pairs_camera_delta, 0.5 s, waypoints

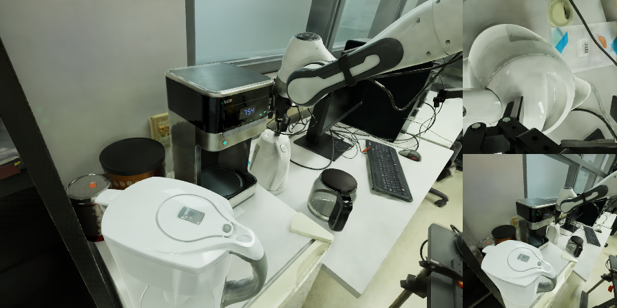R 154 -102 901, -14 62 77, -19 -78 59, 87. Camera 653, 7 -83 -55

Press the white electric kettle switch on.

position x=+14 y=+19 z=-45 rotation rx=+0.4 ry=-3.0 rz=-2.8 grip=+1
